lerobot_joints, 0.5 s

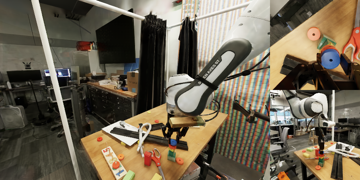R joints 0 -15 3 -164 0 151 40, 356 15 112, 1 0 -100, 61 79 1, 36. Camera 114 478 511, 73 -64 -24, -66 -75 -3
{"j1.pos": 0.0, "j2.pos": -14.8, "j3.pos": 2.8, "j4.pos": -164.4, "j5.pos": 0.0, "j6.pos": 150.7, "j7.pos": 40.0, "grip.pos": 43}

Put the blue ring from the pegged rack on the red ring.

{"j1.pos": -0.1, "j2.pos": -13.9, "j3.pos": 3.2, "j4.pos": -164.0, "j5.pos": -0.1, "j6.pos": 150.9, "j7.pos": 40.3, "grip.pos": 0}
